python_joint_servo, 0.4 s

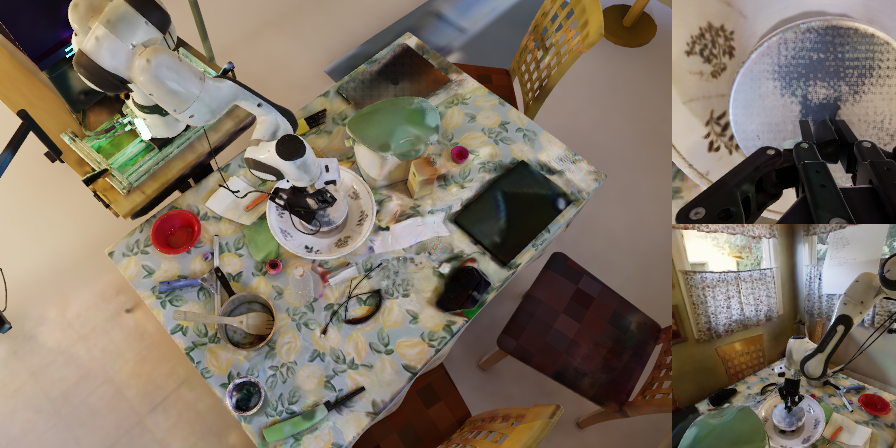R joints -32 38 37 -124 -27 157 -72, 568 113 115, 6 21 -98, -99 -9 -8, 22. Camera 1058 -374 1369, -29 33 -90, 75 66 0
arm.servo_j([-0.558, 0.670, 0.646, -2.156, -0.474, 2.741, -1.258])
arm.gripper.move(0.022)

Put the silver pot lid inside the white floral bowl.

arm.servo_j([-0.499, 0.717, 0.567, -2.166, -0.542, 2.813, -1.247])
arm.gripper.move(0.000)
